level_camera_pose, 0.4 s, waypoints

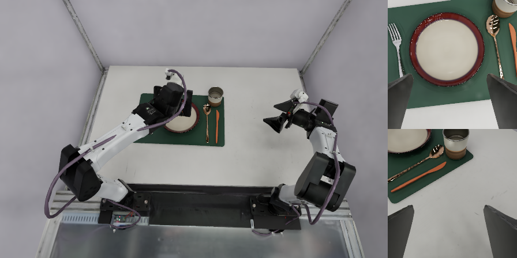R 315 755 494, -76 19 62, 63 2 78, 86. L -76 719 514, 13 55 83, 99 0 -16, 86. Camera 950, -1 87 49, 100 1 0
R579689374424519562563502578086 L481680379513555583599500484086

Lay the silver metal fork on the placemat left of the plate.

done
